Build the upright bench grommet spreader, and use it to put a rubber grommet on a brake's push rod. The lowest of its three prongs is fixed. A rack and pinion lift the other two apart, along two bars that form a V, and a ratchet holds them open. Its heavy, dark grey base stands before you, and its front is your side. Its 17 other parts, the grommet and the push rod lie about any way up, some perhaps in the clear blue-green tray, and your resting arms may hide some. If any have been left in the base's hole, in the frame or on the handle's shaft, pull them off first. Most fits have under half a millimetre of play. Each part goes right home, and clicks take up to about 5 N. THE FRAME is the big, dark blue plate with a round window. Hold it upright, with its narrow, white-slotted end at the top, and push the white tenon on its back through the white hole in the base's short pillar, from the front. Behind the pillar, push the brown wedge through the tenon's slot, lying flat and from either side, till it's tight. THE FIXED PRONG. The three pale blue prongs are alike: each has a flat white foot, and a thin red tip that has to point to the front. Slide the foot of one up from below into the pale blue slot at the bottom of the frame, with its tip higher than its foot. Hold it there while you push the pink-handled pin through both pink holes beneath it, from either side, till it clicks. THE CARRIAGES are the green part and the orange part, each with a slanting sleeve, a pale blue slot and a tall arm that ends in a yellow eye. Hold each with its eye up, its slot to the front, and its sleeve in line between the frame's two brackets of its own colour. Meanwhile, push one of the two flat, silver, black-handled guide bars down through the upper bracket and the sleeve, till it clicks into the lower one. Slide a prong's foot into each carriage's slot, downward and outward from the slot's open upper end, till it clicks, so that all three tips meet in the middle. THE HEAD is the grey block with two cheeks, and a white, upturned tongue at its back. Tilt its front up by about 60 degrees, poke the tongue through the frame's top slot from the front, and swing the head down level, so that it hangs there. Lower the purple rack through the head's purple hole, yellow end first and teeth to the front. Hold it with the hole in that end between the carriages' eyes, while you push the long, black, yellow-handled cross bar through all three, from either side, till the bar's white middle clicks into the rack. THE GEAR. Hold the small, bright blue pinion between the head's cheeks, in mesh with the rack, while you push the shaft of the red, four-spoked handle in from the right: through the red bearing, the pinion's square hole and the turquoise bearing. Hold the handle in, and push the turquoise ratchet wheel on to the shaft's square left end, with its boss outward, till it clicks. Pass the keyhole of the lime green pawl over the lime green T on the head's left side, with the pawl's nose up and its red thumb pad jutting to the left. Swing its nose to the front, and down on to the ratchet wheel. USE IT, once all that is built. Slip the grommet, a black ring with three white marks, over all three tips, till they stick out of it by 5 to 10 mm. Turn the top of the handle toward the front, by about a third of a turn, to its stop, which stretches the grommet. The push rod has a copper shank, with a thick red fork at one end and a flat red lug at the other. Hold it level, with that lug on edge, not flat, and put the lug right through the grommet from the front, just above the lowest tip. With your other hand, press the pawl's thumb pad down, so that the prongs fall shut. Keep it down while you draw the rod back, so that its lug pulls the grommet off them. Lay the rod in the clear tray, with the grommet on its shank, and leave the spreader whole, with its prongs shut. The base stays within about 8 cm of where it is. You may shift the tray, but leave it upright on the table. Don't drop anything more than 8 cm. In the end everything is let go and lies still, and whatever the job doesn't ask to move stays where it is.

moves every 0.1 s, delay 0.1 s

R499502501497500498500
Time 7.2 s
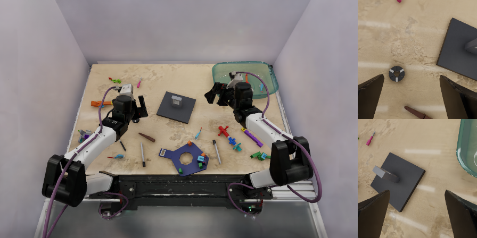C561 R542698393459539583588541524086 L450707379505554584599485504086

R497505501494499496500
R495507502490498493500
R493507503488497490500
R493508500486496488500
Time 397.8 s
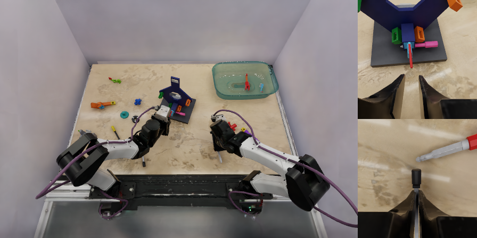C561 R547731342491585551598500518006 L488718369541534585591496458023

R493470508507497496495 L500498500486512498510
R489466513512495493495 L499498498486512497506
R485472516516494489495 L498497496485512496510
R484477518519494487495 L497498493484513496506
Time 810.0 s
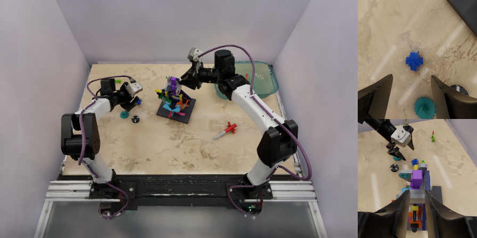C561 R502666389408525531531496595025 L442722401549563560559526424059

L499511502
L499510501
L499511501
L498510500
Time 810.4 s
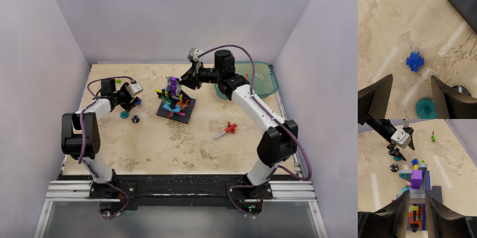C561 R502666389408525531531496595025 L442723401550563560558527423059

L498506500
L498501500
hold
hold
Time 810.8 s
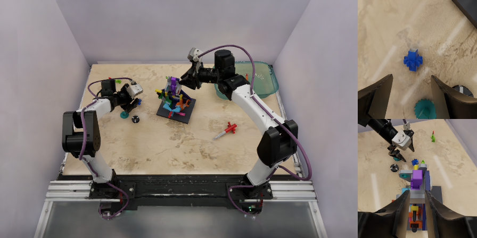C561 R502666389408525531531496595025 L442725401550564558557526422059

hold
L503507505
L506515509
L506516509
L507515508
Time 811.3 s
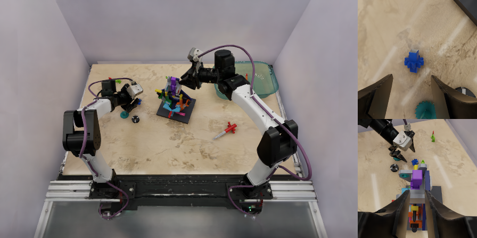C561 R502666389408525531531496595025 L442727402550564558557526422059

L508509507
L509506508501500501494
L510508508500500501494
L510508507500499501490
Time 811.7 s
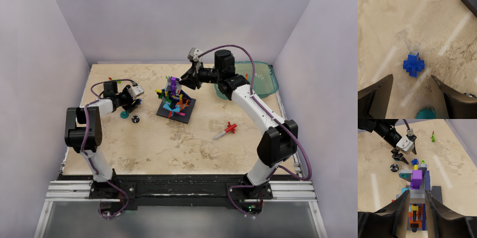C561 R502666389408525531531496595025 L442731404551564558556526422056

L509506509500499501494
L508502510501498501495
L507501510
L507500511
